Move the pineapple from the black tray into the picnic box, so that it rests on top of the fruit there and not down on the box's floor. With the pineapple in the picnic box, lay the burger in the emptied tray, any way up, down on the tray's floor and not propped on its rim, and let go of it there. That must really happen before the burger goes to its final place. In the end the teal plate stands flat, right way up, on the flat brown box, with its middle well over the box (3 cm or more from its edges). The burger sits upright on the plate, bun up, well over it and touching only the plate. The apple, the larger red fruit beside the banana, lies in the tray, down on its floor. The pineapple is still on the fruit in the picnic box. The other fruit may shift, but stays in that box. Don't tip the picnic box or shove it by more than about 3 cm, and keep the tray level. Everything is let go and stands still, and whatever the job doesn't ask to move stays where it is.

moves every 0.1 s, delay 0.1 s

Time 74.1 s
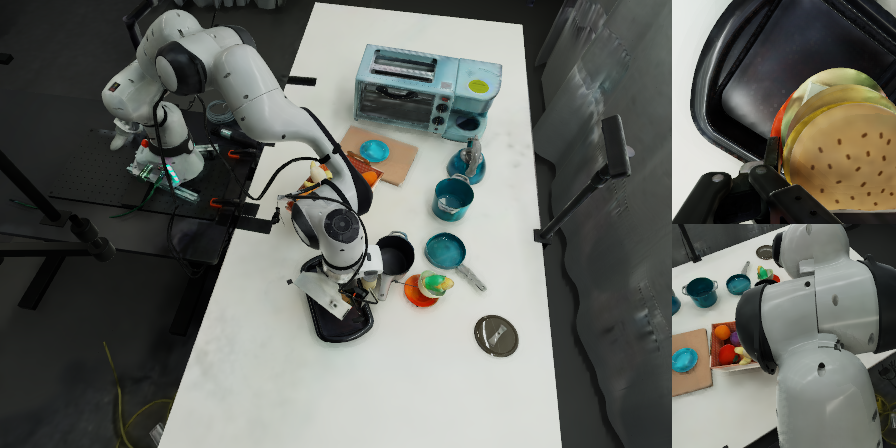C556 R510756368502600502421500561072e436640447

R503466549498502503490
R502471547498503503490
R502472544498503503490
R502470542497503503490
R503469541497503503490
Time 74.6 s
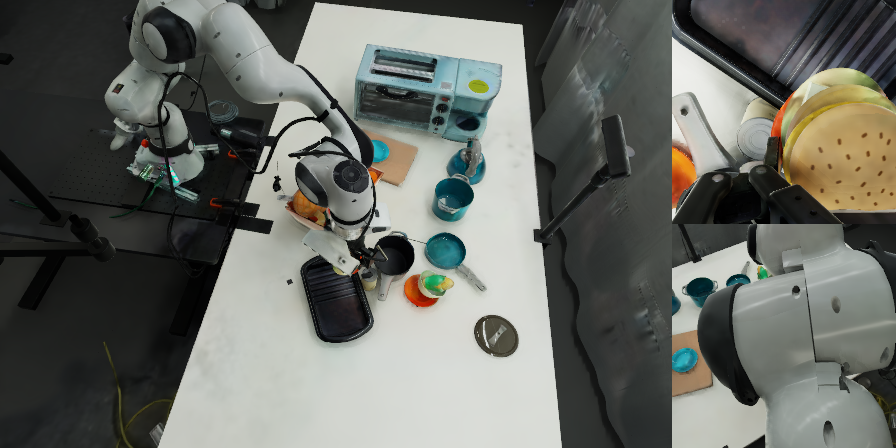C556 R514742389501600503421499561072e430628458

R504468541498503503490
R504467541498503502490
R505467541497503502490
R505467541497503502490
R506469540497503502490
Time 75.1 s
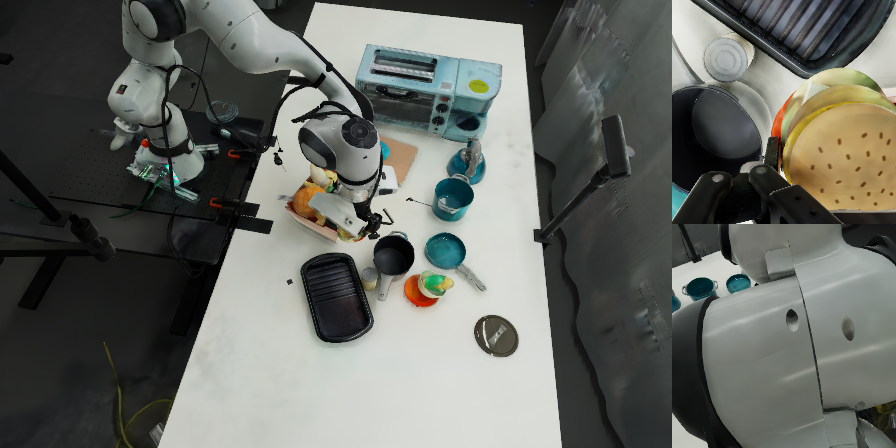C556 R517733405501600503421499561072e424621465

R507471539497503502490
R505478527497503502490
R505481527497503501490
R506483528497503501490
R505487521497503502490
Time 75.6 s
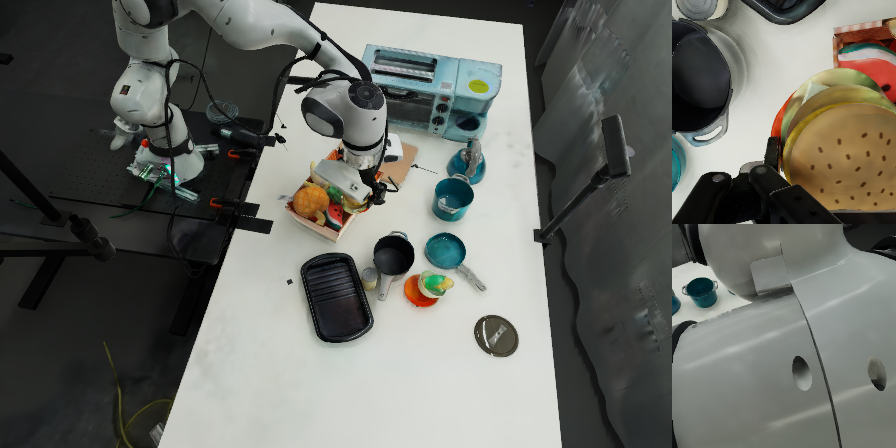C556 R519724420500600503421498561072e419616470

R506488526497503502490
R508489529496503501490
R510492535496503501490
R511495539496503501490
R512498540496503501490
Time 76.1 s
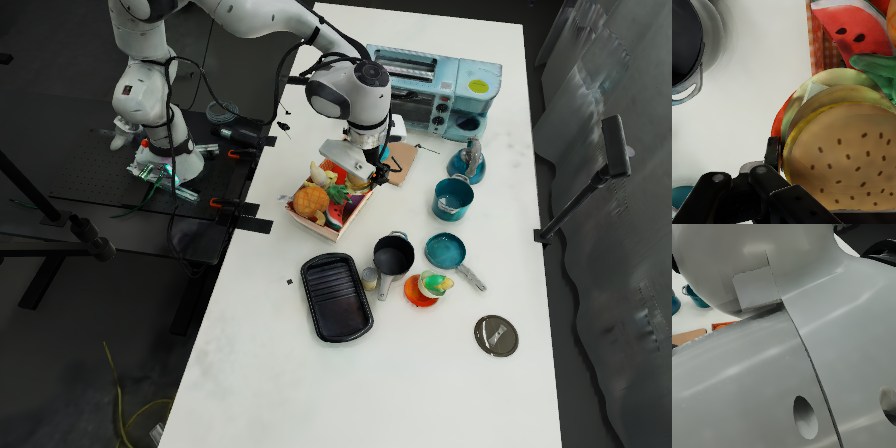C556 R521722433499600504421497561072e417615473

R512501539496503500490
R513503537496503500490
R514505536496503499490
R515506536496503499490
R516507535495503498490
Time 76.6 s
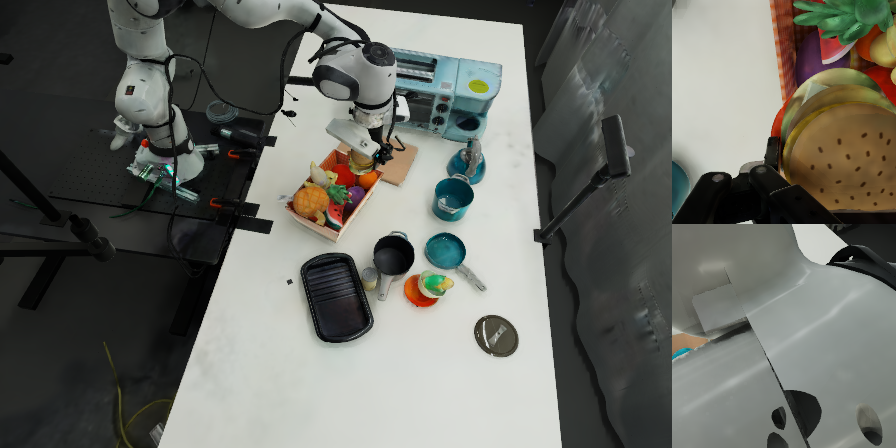C556 R523724452498600504421495561072e417614477

R517508535495503498490
R518509536495503498490
R519510536496503498490
R520512535496503498490
R521517533496503499490
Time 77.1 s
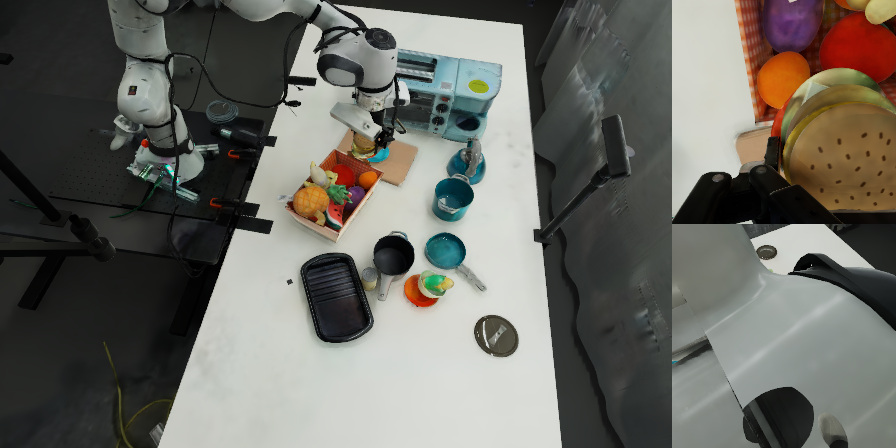C556 R525728471498600504421496561072e418615481

R523522532495504499490
R524528531495504499490
R525532530495503498490
R525535528496503498490
R525537526496503498490
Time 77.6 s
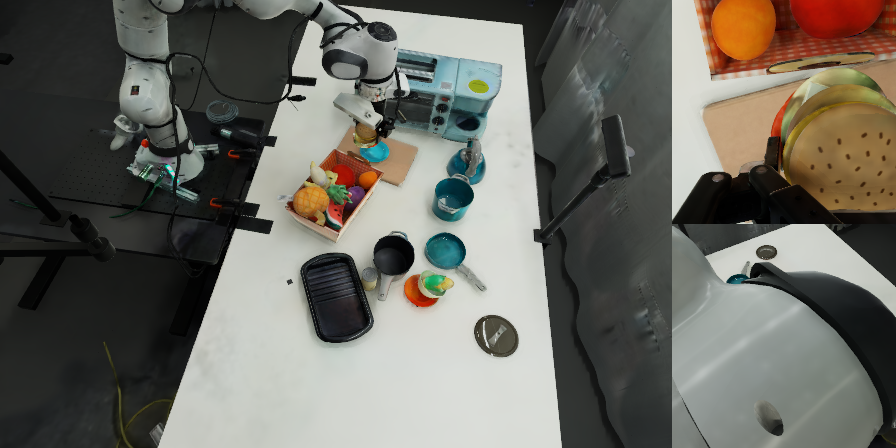C556 R527736485498600503422496562072e421617485

R525539524496503498490
R525540523496503498490
R526541523497503498490
R526541522497503498490
R525531515497503498490
